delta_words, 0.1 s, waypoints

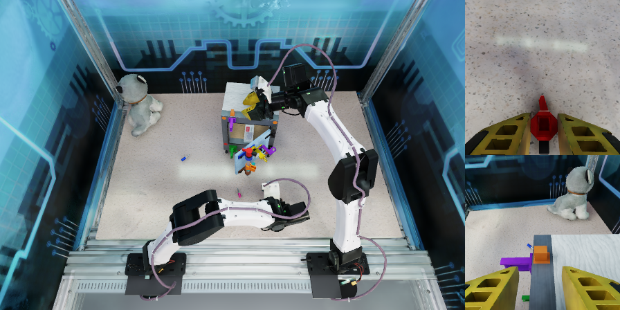R 35 689 592, -93 37 10, 11 1 99, 33. L 122 950 359, 0 78 63, 100 -6 7, 20. Camera 984, -1 86 51, 100 1 0

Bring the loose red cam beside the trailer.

R right 0 tipaway 0 open 1 L left 7 down 1 away 1 tipaway 1 tipleft 3 close 19
